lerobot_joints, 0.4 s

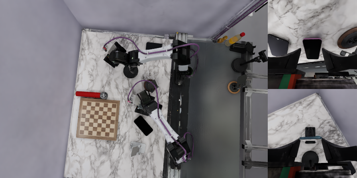R joints 3 108 78 -11 28 17, 497 -349 129, 68 -43 -59, -49 -87 7, 86. L joints -55 123 93 -53 -6 -40, 233 -28 32, 16 -3 -99, -26 -97 -1, 87. Camera 333 -54 1054, 1 -8 -100, -100 -8 0
{"right_j1.pos": 2.9, "right_j2.pos": 108.1, "right_j3.pos": 78.1, "right_j4.pos": -11.2, "right_j5.pos": 28.0, "right_j6.pos": 17.3, "right_grip.pos": 99, "left_j1.pos": -54.8, "left_j2.pos": 122.8, "left_j3.pos": 92.6, "left_j4.pos": -53.0, "left_j5.pos": -6.3, "left_j6.pos": -39.6, "left_grip.pos": 100}

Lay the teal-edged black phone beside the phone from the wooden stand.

{"right_j1.pos": 2.9, "right_j2.pos": 108.1, "right_j3.pos": 78.1, "right_j4.pos": -11.2, "right_j5.pos": 28.0, "right_j6.pos": 17.3, "right_grip.pos": 100, "left_j1.pos": -54.8, "left_j2.pos": 120.6, "left_j3.pos": 94.3, "left_j4.pos": -54.9, "left_j5.pos": -6.6, "left_j6.pos": -39.6, "left_grip.pos": 99}
